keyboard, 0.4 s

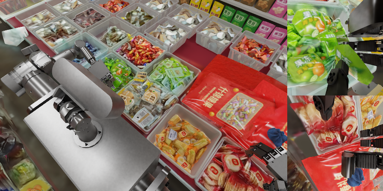R 489 759 127, -1 100 -2, -8 -2 -100, 102, tips -59 -39 150, -92 -153 147, -68 -175 144, -6 -90 65. L -240 874 646, -3 98 17, 88 11 -46, 7, tips -57 97 113, -58 118 116, -25 115 108, -11 105 32. Camera 1009, 0 84 54, 100 0 0

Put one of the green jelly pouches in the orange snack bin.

R> z3 L> d4 r80 w5 x3
